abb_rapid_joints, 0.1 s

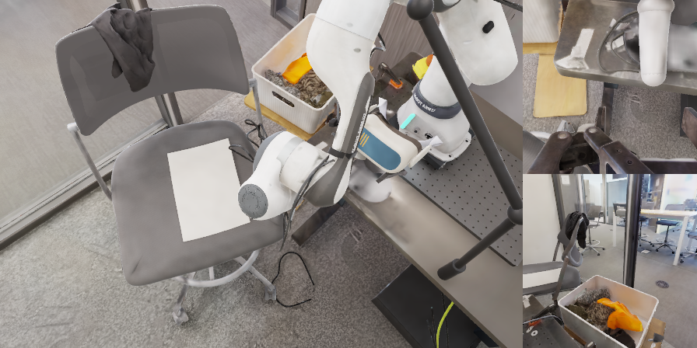R joints 56 38 33 -111 -24 98 4, 419 -51 285, -66 -8 -75, -15 99 3, 72. Camera 817 200 1218, -30 -34 -89, -76 65 0
MoveAbsJ [55.7,37.7,33.3,-111.3,-23.8,98.2,4.3], vmax, fine, tool0;
g_MoveTo 72.3;

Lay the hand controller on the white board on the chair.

MoveAbsJ [54.7,32.3,34.6,-117.4,-23.0,98.1,4.9], vmax, fine, tool0;
g_MoveTo 73.9;
